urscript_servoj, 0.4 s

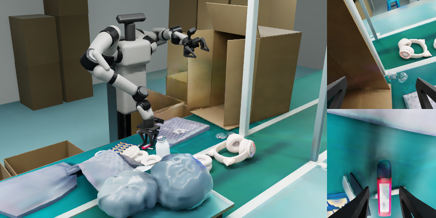R joints -64 51 -95 -111 0 39 -42, 332 -157 25, 1 0 -100, 97 24 1, 39. L joints -153 119 -126 -141 78 40 11, 280 261 415, 93 -3 -37, -14 -95 -28, 89. Camera 1647 -1211 818, -71 62 -34, 66 75 0
servoj([-1.1227, 0.8902, -1.6646, -1.9447, 0.0032, 0.6888, -0.7318]) # right
rq_move(145) # right
servoj([-2.6660, 2.0853, -2.1999, -2.4562, 1.3610, 0.6928, 0.1986]) # left
rq_move(2) # left

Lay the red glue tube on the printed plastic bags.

servoj([-1.0990, 0.8766, -1.6592, -1.9227, 0.0021, 0.6799, -0.7235]) # right
rq_move(255) # right
